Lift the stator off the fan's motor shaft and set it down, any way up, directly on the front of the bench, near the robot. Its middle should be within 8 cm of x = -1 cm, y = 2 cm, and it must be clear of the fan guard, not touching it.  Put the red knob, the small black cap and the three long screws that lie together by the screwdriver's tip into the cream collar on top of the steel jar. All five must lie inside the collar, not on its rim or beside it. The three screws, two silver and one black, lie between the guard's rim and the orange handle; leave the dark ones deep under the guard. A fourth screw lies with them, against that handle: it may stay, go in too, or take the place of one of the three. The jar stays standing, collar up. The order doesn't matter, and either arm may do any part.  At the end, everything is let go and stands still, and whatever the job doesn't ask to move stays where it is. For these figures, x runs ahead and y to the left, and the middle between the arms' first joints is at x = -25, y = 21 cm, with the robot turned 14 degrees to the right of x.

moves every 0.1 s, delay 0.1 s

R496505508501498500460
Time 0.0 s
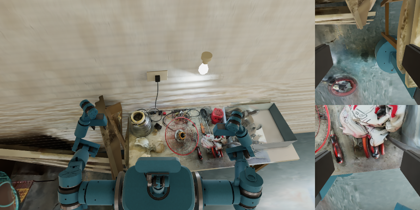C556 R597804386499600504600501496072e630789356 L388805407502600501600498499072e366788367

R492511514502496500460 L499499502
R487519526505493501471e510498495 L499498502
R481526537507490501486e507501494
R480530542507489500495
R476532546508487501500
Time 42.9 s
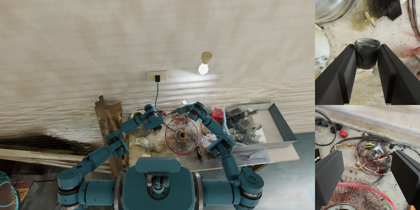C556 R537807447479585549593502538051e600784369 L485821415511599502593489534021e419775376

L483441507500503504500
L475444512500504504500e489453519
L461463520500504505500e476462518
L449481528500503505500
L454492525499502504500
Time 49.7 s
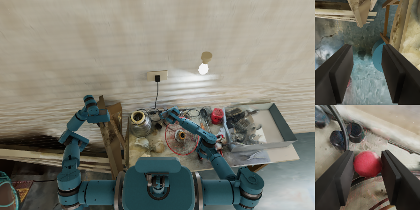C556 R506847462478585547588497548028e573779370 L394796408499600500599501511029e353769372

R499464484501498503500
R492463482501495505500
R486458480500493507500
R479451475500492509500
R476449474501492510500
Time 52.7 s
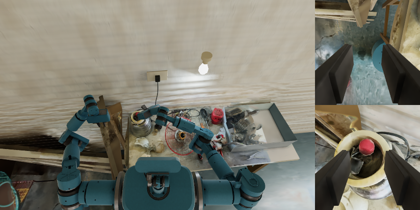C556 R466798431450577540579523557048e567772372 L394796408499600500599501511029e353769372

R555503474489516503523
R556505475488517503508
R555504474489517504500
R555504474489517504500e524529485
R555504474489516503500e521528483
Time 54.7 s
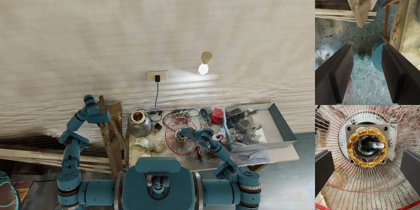C556 R539829402464587533588544481072e608812339 L394796408499600500599501511029e353769372

hold
R498506503
R495513506
R494517507
R493518508500500499500
R494516506
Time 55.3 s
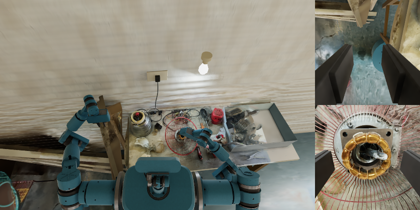C556 R537835405464587534588544480072e607813338 L394796408499600500599501511029e353769372

R494513505
R497507503500500499460
R500502500500500499460
R500500500500500500460
R500500500500500500460
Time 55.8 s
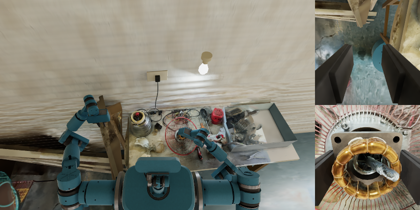C556 R535838407465587534588543481061e606814337 L394796408499600500599501511029e353769372

R500500500500500500460
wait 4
R501495501
R502491501
R505489501
R506487501
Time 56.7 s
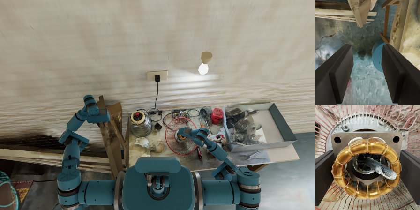C556 R536836407466588533589542481061e607813338 L394796408499600500599501511029e353769372

R508485499
R511484497
R515478494
R518473492
R512477480497498495490
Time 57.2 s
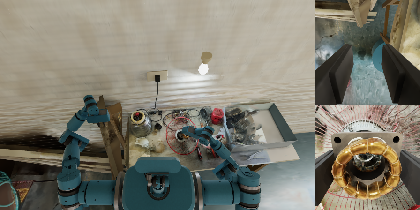C556 R544825402467589532589540480061e605809344 L394796408499600500599501511029e353769372

R505482469493496491490e481490520
R492494457488493484490e460489524
R481507446483491479490
R472512445485491481490
R470515446488492484490
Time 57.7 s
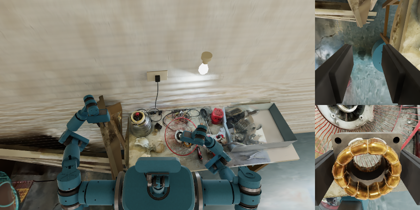C556 R537826377495600506599506486061e590806350 L394796408499600500599501511029e353769372

R466520452493495491490
R464525458497498497490e480509485
R474527469e496508489
R484527480
R492529489
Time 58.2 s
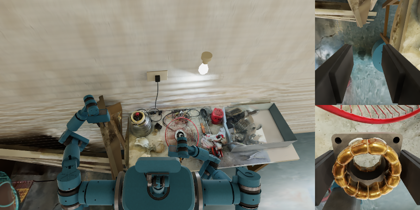C556 R523839359500600500599500490061e580809345 L394796408499600500599501511029e353769372

R498531495
R501521498
R501511499
R500507500
R500506500
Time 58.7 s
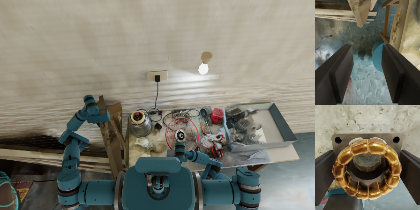C556 R522848359500600500599500489061e582812341 L394796408499600500599501511029e353769372

R501505500
R501505500
R500503500
hold
hold
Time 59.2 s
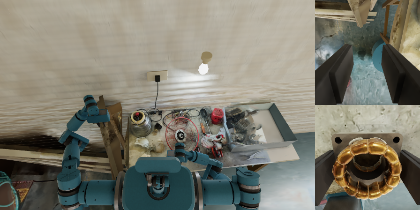C556 R523849359500600500599500489061e583813341 L394796408499600500599501511029e353769372

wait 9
R500500500500500500514
R500500500500499500512
R500489500500499500508
R500479500
R505470504
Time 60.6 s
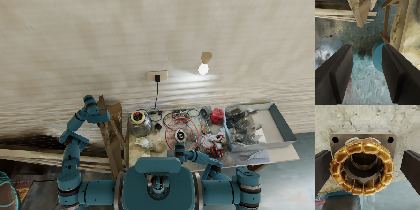C556 R523845359501600500599499490072e583811343 L394796408499600500599501511029e353769372

R511464508
R525471517
R536480523
R530487519e527489516
R520492513e521490513
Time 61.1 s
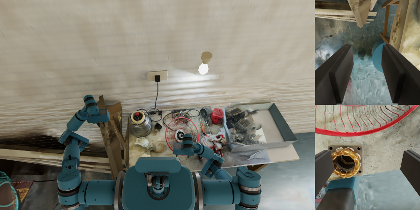C556 R537832367500600500599500490072e586807349 L394796408499600500599501511029e353769372

R511496507
R502499501
hold
hold
hold
